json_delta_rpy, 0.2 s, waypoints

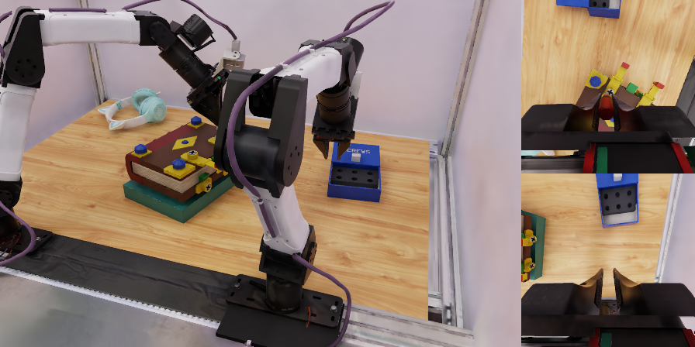R 261 -333 185, 58 -1 -82, 0 -100 1, 20. L 343 -52 188, 19 -64 -74, -97 -22 -7, 21. Camera -556 -440 623, 81 26 -52, 30 -95 0

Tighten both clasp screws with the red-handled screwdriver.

{"right": {"position": {"x": 0.6, "y": -0.1, "z": 0.4}, "rotation": {"roll": 0.5, "pitch": 0.2, "yaw": 0.0}, "grip": 0.24}, "left": {"position": {"x": -6.8, "y": 0.7, "z": 18.5}, "rotation": {"roll": -3.2, "pitch": 2.5, "yaw": 22.8}, "grip": 0.00}}
